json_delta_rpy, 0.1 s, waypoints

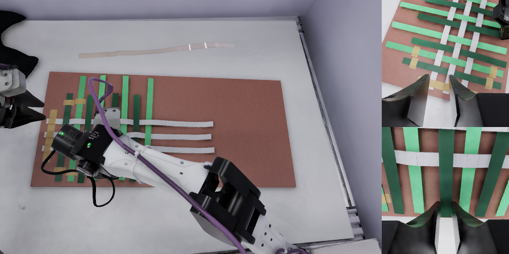R 252 100 34, 36 -1 -93, 3 -100 2, 15. L 367 255 127, 21 -86 -47, -97 -24 1, 31. Camera 18 -1 847, 39 -12 -91, -4 -99 11

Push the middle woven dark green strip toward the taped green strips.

{"right": {"position": {"x": -4.5, "y": 6.2, "z": -2.5}, "rotation": {"roll": 0.0, "pitch": 0.5, "yaw": -1.0}, "grip": 0.09}, "left": {"position": {"x": -0.7, "y": -0.2, "z": -0.1}, "rotation": {"roll": -0.1, "pitch": 0.1, "yaw": 0.0}, "grip": 0.34}}
